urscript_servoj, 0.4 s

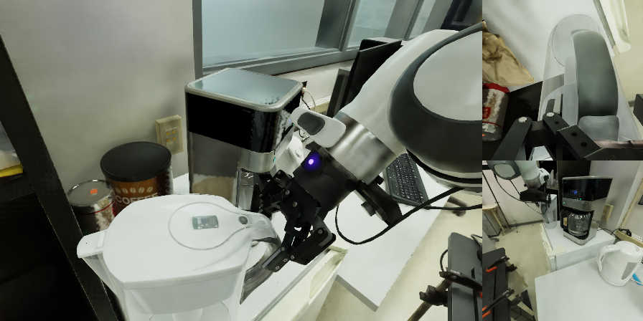R joints 22 6 7 -134 59 166 -75, 536 292 337, 33 46 -83, -78 62 4, 72. Camera 430 525 650, 46 -70 -55, -80 -59 7
servoj([0.3895, 0.1077, 0.1283, -2.3436, 1.0355, 2.8904, -1.3012])
rq_move(47)

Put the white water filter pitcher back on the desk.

servoj([0.3997, 0.1641, 0.1408, -2.3002, 1.0654, 2.9505, -1.3235])
rq_move(46)
